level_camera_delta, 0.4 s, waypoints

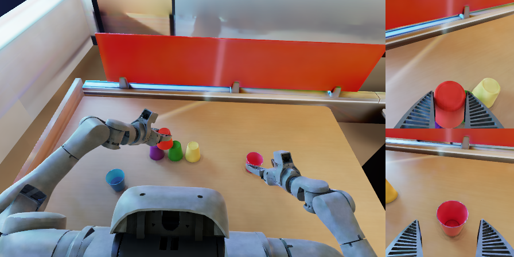R 313 840 572, -18 64 75, 97 1 23, 106. L -105 801 695, 37 70 61, 85 0 -52, 56. Camera 959, 2 74 68, 100 -3 0

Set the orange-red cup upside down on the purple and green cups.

R501510512500500500502 L500502499500500500516
